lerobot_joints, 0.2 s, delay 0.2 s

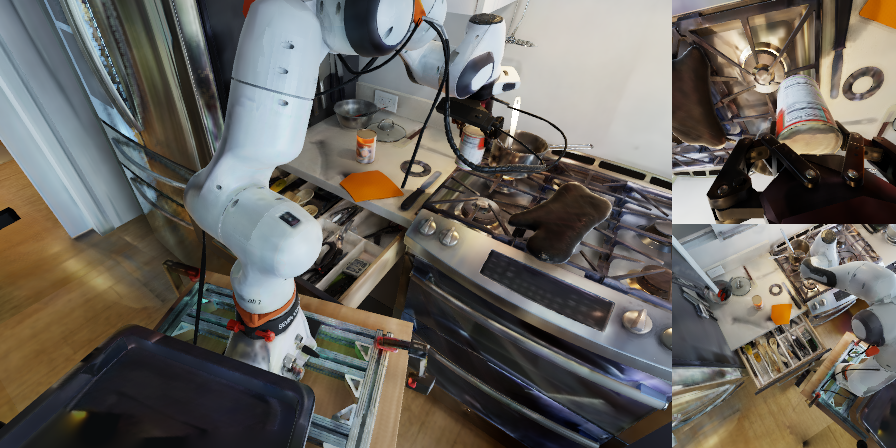R joints -21 24 -8 -103 6 146 -3, 645 -354 222, 29 -17 -94, 50 86 0, 75. Camera -344 -251 706, 71 23 -67, 31 -95 0
{"j1.pos": -21.1, "j2.pos": 23.7, "j3.pos": -8.3, "j4.pos": -102.6, "j5.pos": 5.9, "j6.pos": 146.4, "j7.pos": -2.9, "grip.pos": 86}

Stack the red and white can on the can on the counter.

{"j1.pos": -13.7, "j2.pos": 22.9, "j3.pos": -4.3, "j4.pos": -101.8, "j5.pos": 2.5, "j6.pos": 145.4, "j7.pos": -0.3, "grip.pos": 40}
